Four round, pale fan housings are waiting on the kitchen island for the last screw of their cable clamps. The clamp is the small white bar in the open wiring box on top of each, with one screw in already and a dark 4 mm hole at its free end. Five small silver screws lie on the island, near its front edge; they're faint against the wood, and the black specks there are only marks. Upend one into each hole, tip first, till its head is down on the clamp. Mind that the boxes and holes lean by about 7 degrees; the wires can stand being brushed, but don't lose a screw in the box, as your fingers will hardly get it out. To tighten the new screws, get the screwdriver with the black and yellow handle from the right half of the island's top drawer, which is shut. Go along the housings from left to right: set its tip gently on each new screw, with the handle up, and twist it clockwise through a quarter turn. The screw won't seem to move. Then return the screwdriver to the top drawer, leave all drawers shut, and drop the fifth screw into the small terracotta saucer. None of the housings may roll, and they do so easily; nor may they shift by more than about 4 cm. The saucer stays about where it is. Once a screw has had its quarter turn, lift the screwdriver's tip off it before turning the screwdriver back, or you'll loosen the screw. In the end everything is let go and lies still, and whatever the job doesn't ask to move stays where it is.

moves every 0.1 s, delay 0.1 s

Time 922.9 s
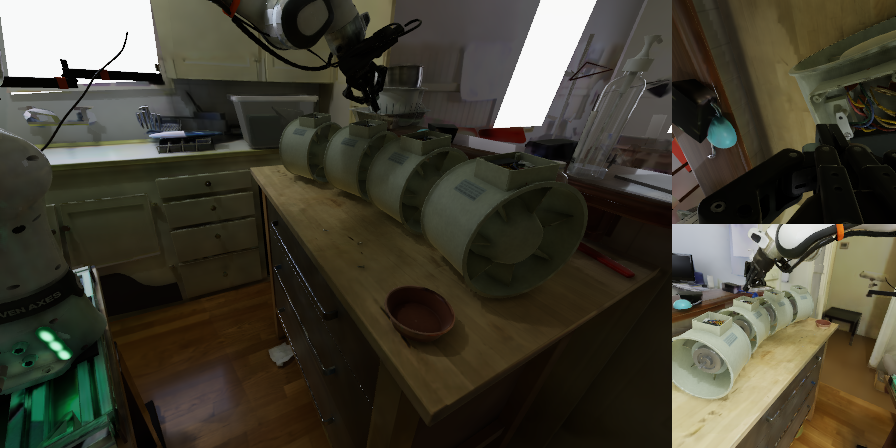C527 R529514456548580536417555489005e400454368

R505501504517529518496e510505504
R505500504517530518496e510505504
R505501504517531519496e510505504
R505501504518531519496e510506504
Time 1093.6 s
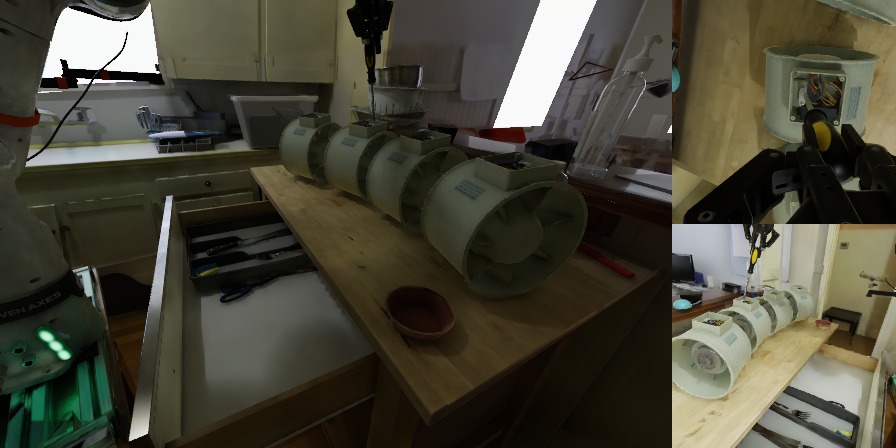C527 R523482447518596521430528434025e422467370

R502501502e505505503
R501500501e505505503
Re505505503
Re505505503
Re505505503
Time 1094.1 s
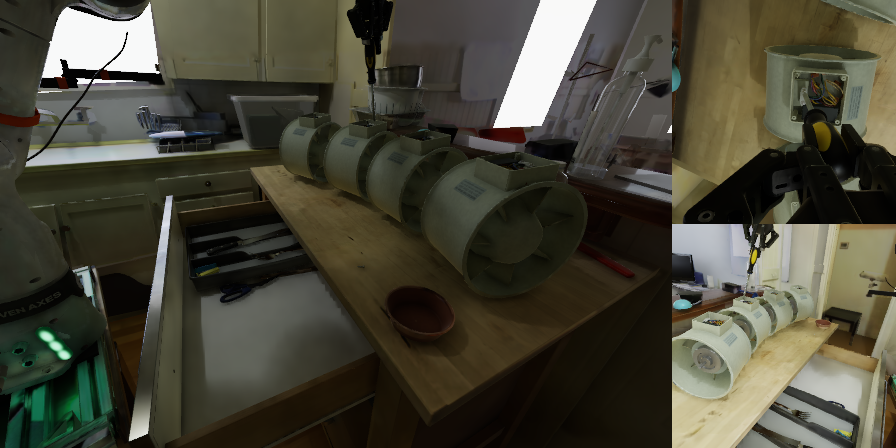C527 R523482447518596521430528434025e422466370

Re505505503
R501502500e504504502
R502506501e502502501
R503508502e501501501
R502507501e501501501
R501504500
hold
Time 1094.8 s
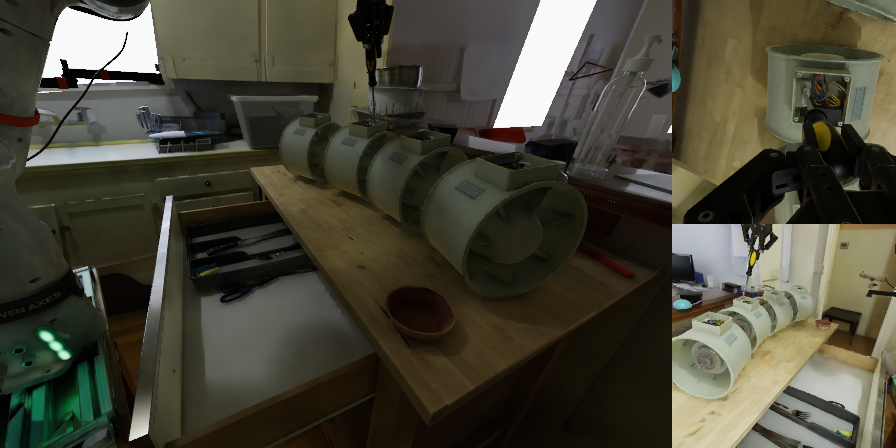C527 R524484448518596522430528434025e422466370

hold
hold
hold
hold
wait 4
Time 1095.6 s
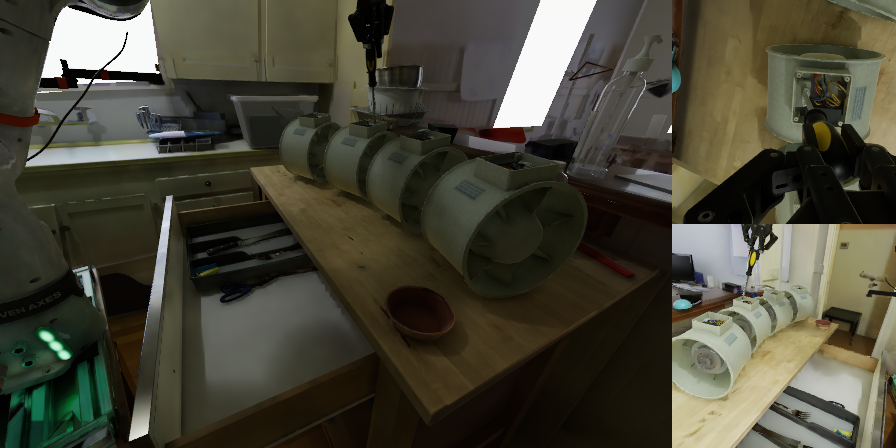C527 R524484448518596522430528434025e421466370

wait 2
R499501500500503501490e502502502
R499501500501510503490e501502502
R499501499503520505490e501501501
R498501499505529507490e501501500
R498501499505533508490e501500500
R498501499505532508490e501500500
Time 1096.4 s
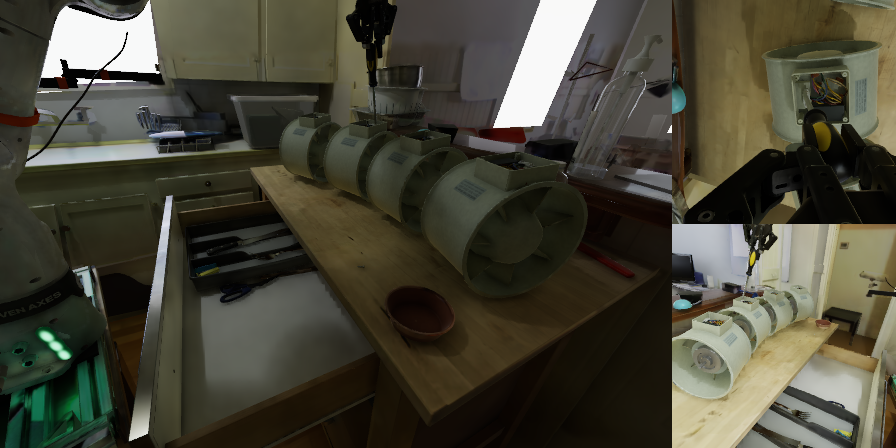C527 R524484448518596522418527450025e421466370

R498501499504525507490e501500500
R498501499503516505490e501500500
R498501499501509503490
R498500500501505502490
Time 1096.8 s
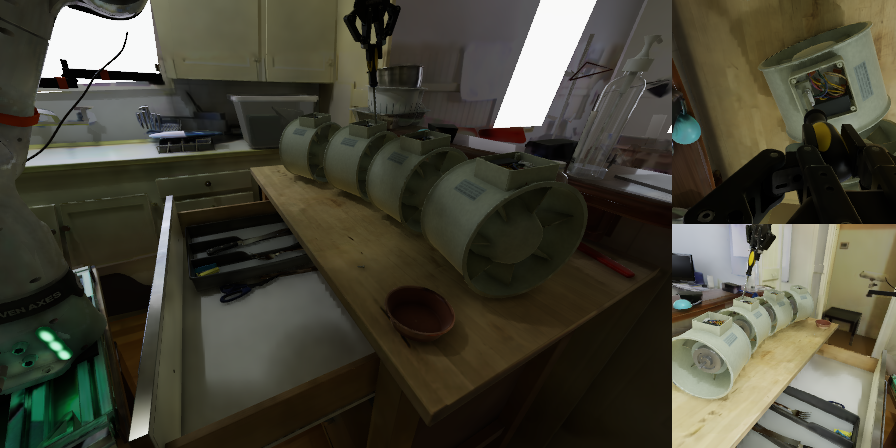C527 R524485447518596522407524470025e421466370

R498499500500503501490
R497499501
R497499501
R497499501
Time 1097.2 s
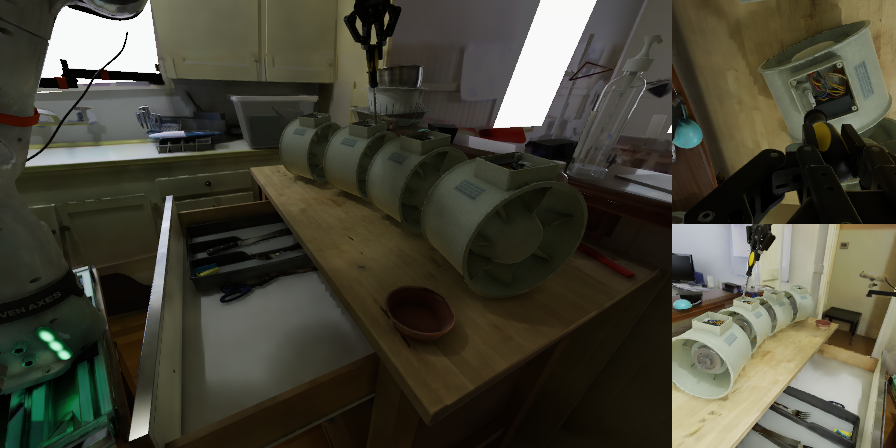C527 R524485447518596521407523473025e421466370

R498499500
R498499500
hold
R499499499
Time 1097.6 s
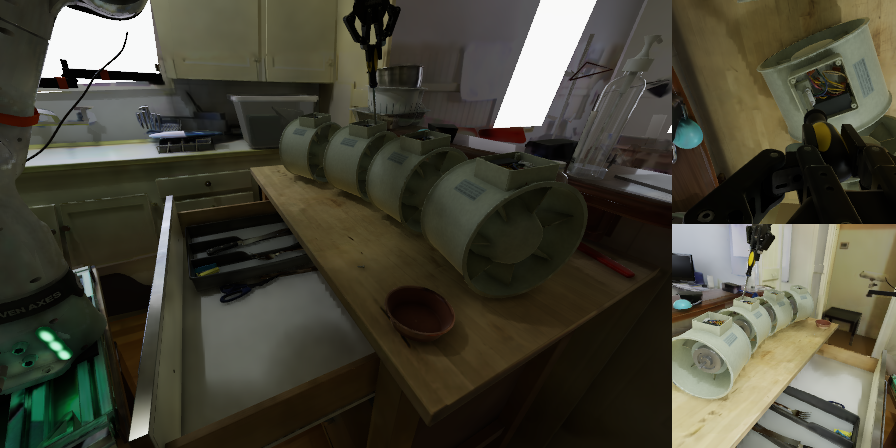C527 R523485448517596522406523474025e421466370

R499499498
hold
hold
hold
hold
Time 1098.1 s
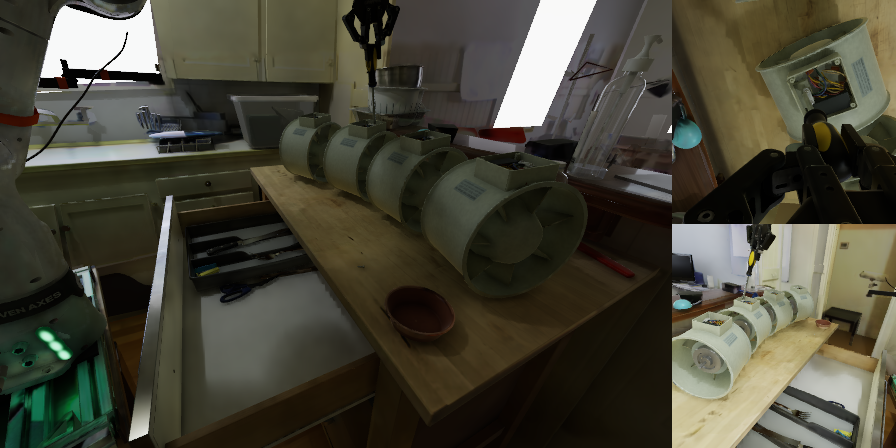C527 R523485448517596521406522474025e421466370

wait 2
R501498499e501500500
R500496499e499499499
R499494499e498498499
R500495499e498498499
R501496500e498498499
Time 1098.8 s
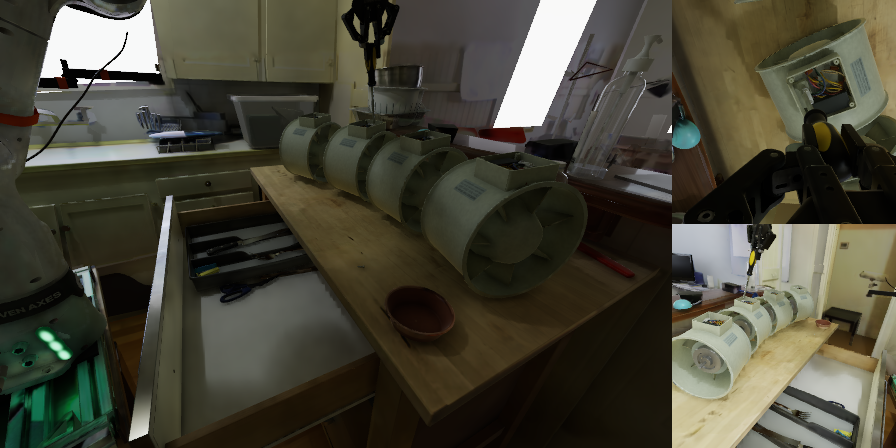C527 R522484447517596521406522474025e421466370

R501497500e498498499
R502498501e499498499
R502499501
R502499501e499498499
R502499501e499498499
R501499501e499498499
Re499498499
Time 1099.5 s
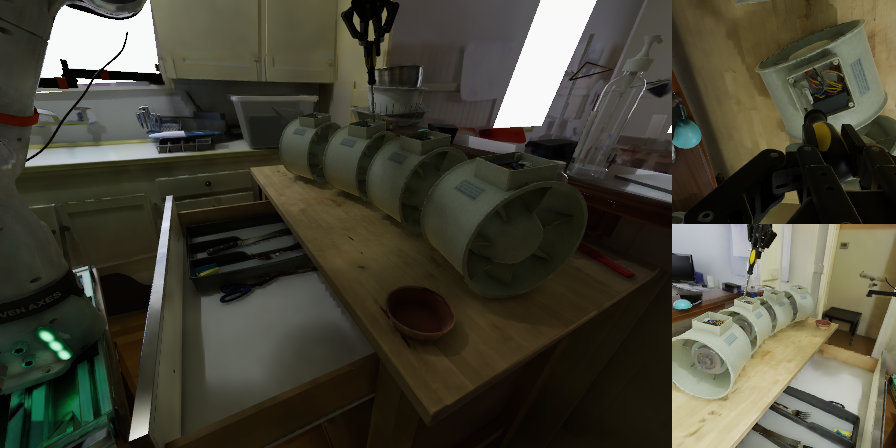C527 R522483447517596521406522474025e421466370

R501501502
R501501502
R501501501
R502501501e499498498
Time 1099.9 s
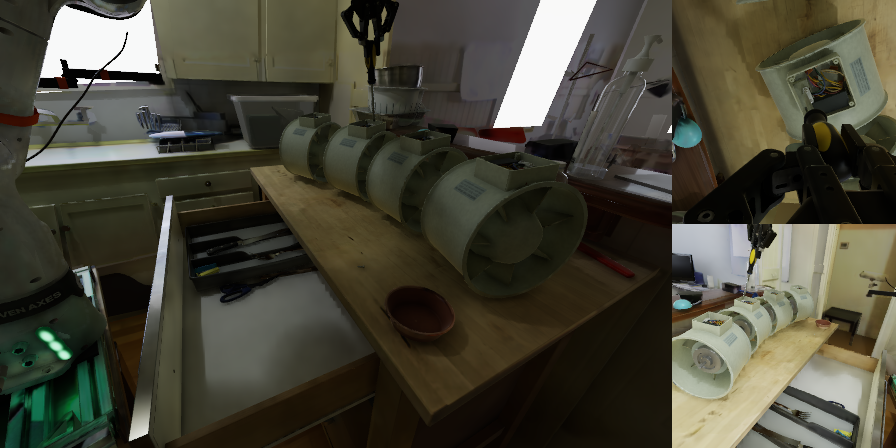C527 R522483447517596521406523473025e421466370

R502501500
R502501500e499498498
hold
Re497497498
